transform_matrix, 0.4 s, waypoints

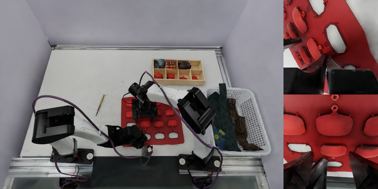R 198 -30 32, 3 4 -100, 12 -99 -4, 65. L 138 -17 17, 35 -62 -70, -65 38 -65, 0. Camera -184 -25 944, 51 1 -86, 5 -100 1
right matrix: 0.992 0.120 0.029 0.198 0.119 -0.992 0.039 -0.030 0.034 -0.035 -0.999 0.032; gripper: 0.065
left matrix: -0.672 -0.654 0.347 0.138 -0.688 0.378 -0.619 -0.017 0.274 -0.655 -0.704 0.017; gripper: 0.000

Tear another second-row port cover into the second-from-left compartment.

right matrix: 0.990 0.130 -0.048 0.190 0.128 -0.990 -0.051 -0.040 -0.054 0.044 -0.998 -0.003; gripper: 0.064
left matrix: -0.667 -0.676 0.313 0.129 -0.707 0.440 -0.554 0.003 0.237 -0.590 -0.772 -0.004
